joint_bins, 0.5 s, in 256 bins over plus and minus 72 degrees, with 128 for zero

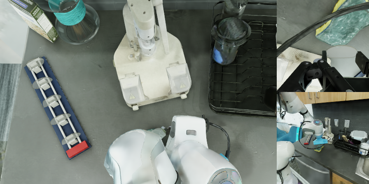R joints 44 -10 -42 -156 63 165 -99, 462 31 80, 37 35 -86, -65 76 2, 56. Camera 323 -10 888, 31 11 -95, 3 -99 -10

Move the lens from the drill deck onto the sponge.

132 133 122 130 195 122 67 46
